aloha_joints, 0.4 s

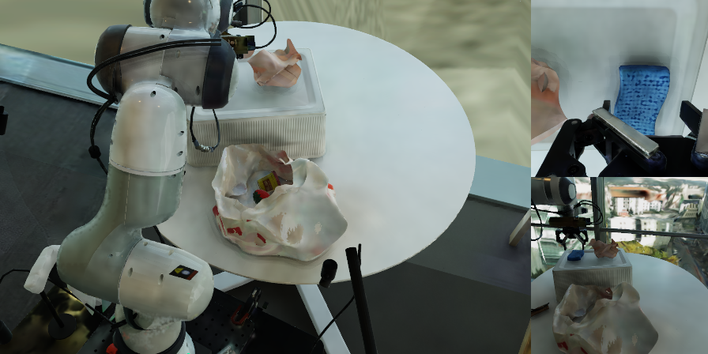R joints 13 31 13 -94 -6 131 -9, 652 289 204, 10 8 -99, -57 82 1, 81. Camera -307 -410 1200, 55 31 -77, 50 -87 1
[0.219, 0.541, 0.220, -1.643, -0.106, 2.288, -0.150, 0.96]

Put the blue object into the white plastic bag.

[0.229, 0.599, 0.214, -1.616, -0.122, 2.331, -0.140, 0.96]
